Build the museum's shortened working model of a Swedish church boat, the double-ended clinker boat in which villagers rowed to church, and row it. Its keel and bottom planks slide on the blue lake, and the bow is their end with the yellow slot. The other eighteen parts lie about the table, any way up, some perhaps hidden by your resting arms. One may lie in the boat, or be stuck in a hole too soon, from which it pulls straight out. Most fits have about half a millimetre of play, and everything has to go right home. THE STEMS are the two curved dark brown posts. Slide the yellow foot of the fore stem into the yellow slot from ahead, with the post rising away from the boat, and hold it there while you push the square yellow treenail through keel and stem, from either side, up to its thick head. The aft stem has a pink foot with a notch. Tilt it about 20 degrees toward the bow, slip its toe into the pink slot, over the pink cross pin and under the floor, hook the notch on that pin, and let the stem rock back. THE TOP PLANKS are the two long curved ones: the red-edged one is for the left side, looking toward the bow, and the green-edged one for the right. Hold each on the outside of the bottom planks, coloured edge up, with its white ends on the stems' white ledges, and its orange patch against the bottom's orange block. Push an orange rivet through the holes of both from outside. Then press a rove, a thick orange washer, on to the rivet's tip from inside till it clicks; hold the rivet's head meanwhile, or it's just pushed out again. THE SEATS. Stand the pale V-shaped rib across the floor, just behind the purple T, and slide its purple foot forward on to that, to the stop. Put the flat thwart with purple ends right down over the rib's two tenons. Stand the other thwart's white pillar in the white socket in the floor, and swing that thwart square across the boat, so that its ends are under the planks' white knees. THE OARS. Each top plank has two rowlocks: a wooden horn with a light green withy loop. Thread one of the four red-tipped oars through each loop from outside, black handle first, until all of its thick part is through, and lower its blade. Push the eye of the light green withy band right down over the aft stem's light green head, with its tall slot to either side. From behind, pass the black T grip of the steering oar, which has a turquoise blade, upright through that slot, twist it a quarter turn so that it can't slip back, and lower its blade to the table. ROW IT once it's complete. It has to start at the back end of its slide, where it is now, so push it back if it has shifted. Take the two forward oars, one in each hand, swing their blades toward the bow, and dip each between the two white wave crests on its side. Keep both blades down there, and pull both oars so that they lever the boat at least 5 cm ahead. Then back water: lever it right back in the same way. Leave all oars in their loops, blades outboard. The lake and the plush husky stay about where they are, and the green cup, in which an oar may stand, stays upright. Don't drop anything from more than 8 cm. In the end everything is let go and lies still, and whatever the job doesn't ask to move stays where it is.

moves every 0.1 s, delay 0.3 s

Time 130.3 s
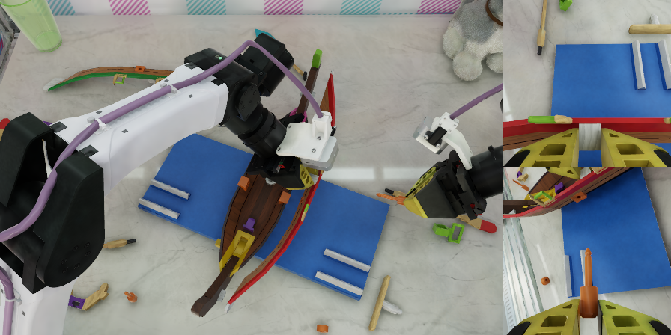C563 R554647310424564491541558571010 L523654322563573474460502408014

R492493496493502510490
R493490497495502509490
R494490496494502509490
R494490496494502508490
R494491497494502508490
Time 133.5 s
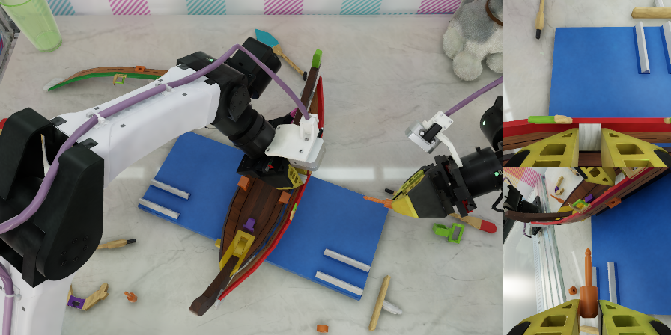C563 R550647308414548482527572563011 L520657324563573474460502408014

L498499498
hold
hold
L501498501
L501498502
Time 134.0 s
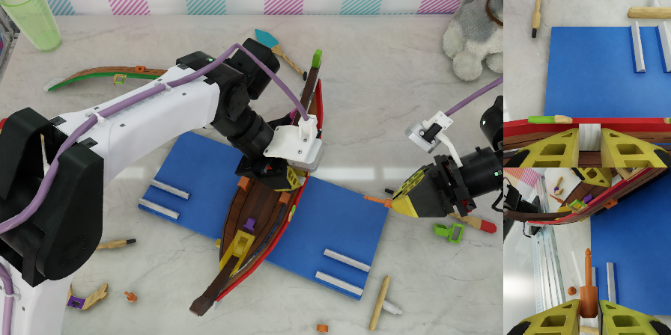C563 R550647309414549482528572564011 L519657324562573473460500408014

L501498502
L501498502
L501499502
L501498502
L501499502
L501499502
L501498502
L501499502
L501499502
L501499502
L501498501
L501499501
L501499501
L499500502501499501490
L498502503501499502490
L498502503
L498502503
L498501503
L498501503
L499501503
L499500503
L500500502
hold
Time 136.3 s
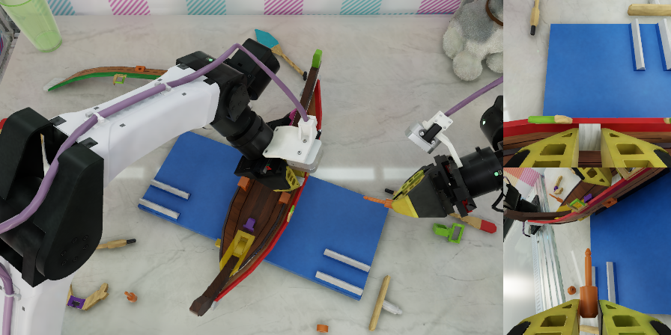C563 R550647309415549482528572564011 L518658324562574473460500408014

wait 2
R494495500497494499490
R489489501495489498490
R483490505498482497490
R478496505500476497490
R472524505496478495490
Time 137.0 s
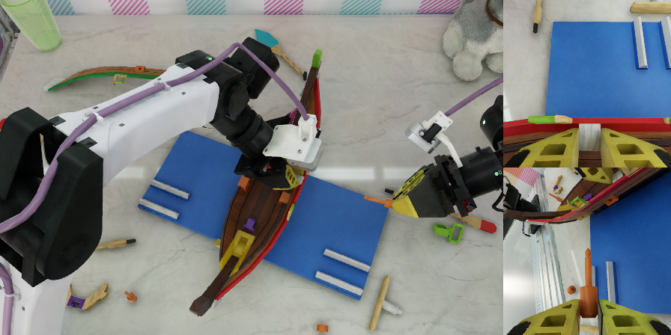C563 R550646309415550481528572564011 L518658324561575474461500408014

R469546507493482493490
R467556509498501496490
R466557515507518499490
R472539512509526506490
R472517516511527513490
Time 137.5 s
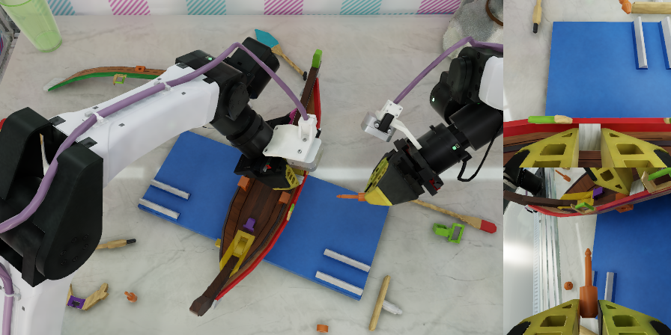C563 R541649312424553463516571569011 L518658324561575474461500408014

R473500523511522517490
R474494520508516518490
R478492516505509515490
R482491511504504512490
R486490509504501509490
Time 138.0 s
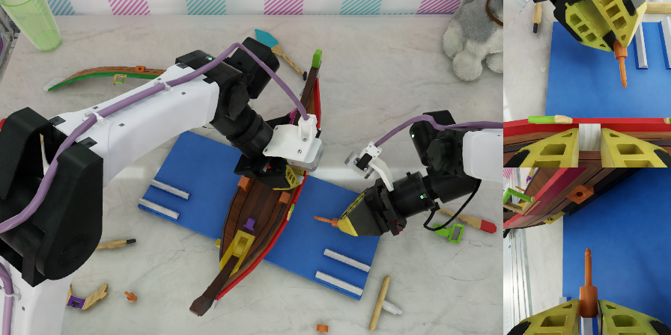C563 R533667309417553484533570563011 L518658324561575474461500408014

R488490506504500508490
R490491504503499507490
R491491503503498506490
R491491503503498506490
R491491503504498505490
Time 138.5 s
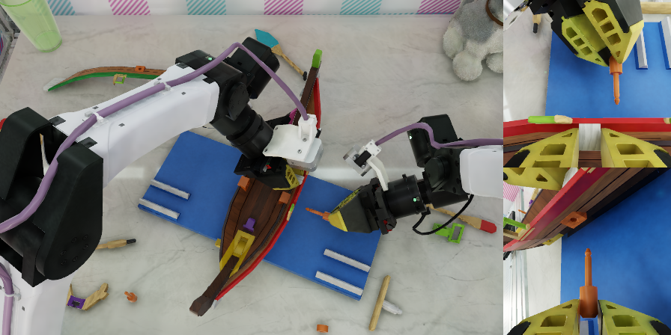C563 R530667311412548491533572561011 L518658324561575474461500408014

R492492503503498505490
R495494503503499503490
R498496503
R499498502
hold
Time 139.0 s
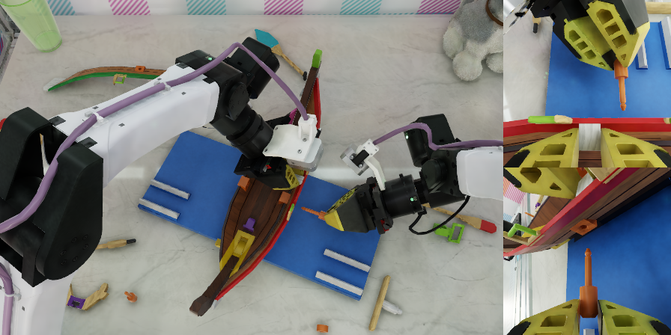C563 R528666311411544490529572563011 L518658324561575474461500408014

hold
hold
hold
hold
R498500502
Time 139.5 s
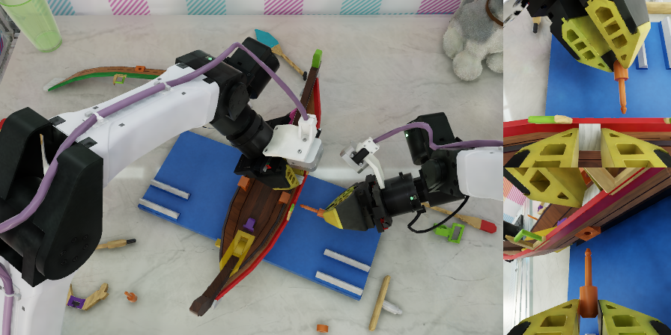C563 R528665312410543491528572564011 L518658324561575474461500408014

R496500504
R495500505500501500490
R494500505
R493501505
R495501503
R498502502
R501502501
R501502501
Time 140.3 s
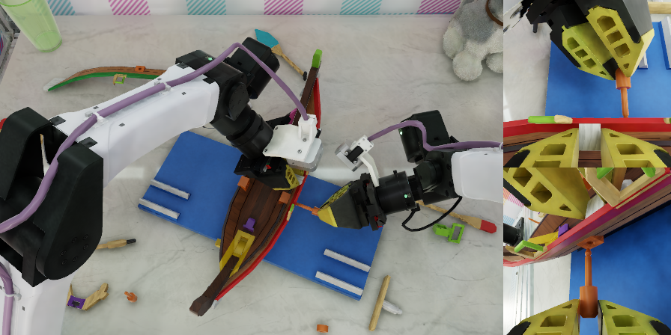C563 R526664313410543491528572564011 L518658324561575474461500408014

R501503500
R501503500
R502503500
R502503499
R502503499
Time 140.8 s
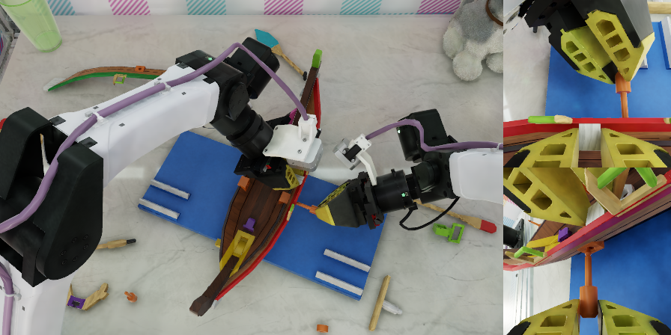C563 R525664313410543491528572564011 L518658324561575474461500408014

R502503499
R501503499
R501502499
hold
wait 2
R501502501
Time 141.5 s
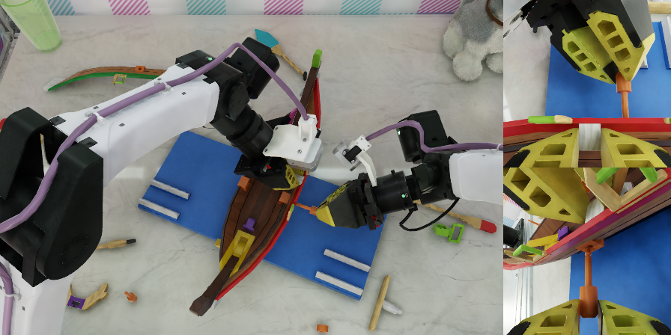C563 R525665313410543491528572564011 L518658324561575474461500408014

R501502501
R501502501
R500502501
hold
hold
R501502501
R501502501
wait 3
R497501502
R494500503
R494500503
R496500503
R496500502
R496500502
R496500502
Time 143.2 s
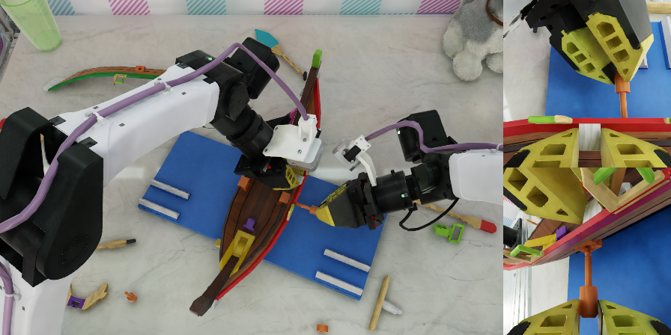C563 R525665313410543491528571564011 L518658324561575474461500408014

R496500502
R497500502
R498500502
R499500502
hold
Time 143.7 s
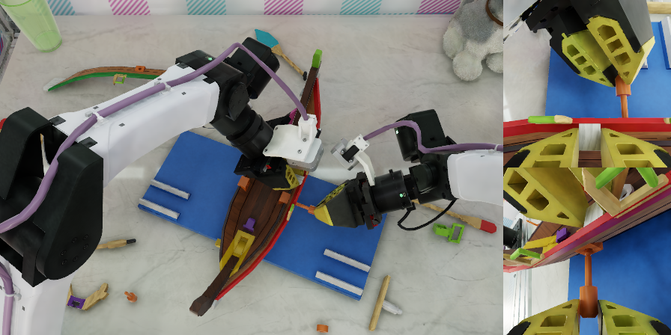C563 R524665313410543491528572564011 L518658324561575474461500408014

hold
hold
hold
hold
R498500502
